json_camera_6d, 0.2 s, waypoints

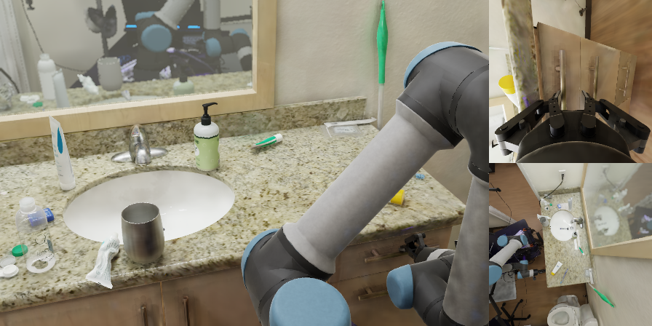R 385 231 1273, -17 10 98, 16 99 -7, 45. Camera 733, 0 -87 -49
{"arm": {"position": [0.385, 0.231, 1.273], "rotation": [0.973, -0.141, 0.183, 0.156, 0.985, -0.069], "gripper": 0.045}}

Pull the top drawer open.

{"arm": {"position": [0.396, 0.248, 1.233], "rotation": [0.975, -0.194, 0.104, 0.218, 0.915, -0.339], "gripper": 0.045}}
